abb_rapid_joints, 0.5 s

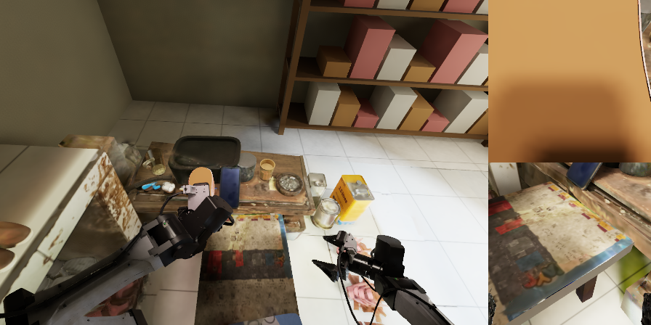R joints -1 62 22 0 -56 -34, 257 -198 411, 46 81 -36, 87 -50 -1, 93. L joints -47 73 72 -52 -40 -44, 293 179 542, 78 11 -61, 17 -98 4, 65. Camera -65 56 1132, 69 2 -72, 7 -100 4
T_ROB_R: MoveAbsJ [-1.3,61.6,21.9,0.4,-55.6,-33.6], vmax, fine, tool0;
T_ROB_R: g_MoveTo 92.6;
T_ROB_L: MoveAbsJ [-46.6,73.0,71.6,-52.0,-39.9,-44.4], vmax, fine, tool0;
T_ROB_L: g_MoveTo 64.8;

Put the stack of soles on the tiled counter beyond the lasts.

T_ROB_R: g_MoveTo 94.0;
T_ROB_L: MoveAbsJ [-29.1,73.4,96.9,-73.3,-29.9,-30.2], vmax, fine, tool0;
T_ROB_L: g_MoveTo 59.9;
